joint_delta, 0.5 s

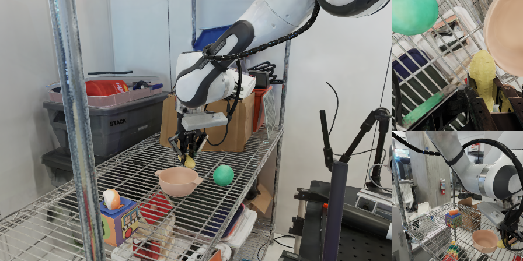R joints -11 55 -3 -80 3 140 20, 723 -181 69, 7 -3 -100, 57 82 2, 23. Camera 305 617 469, 41 -85 -31, -90 -44 0

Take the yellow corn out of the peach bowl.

R445571517583480516371477
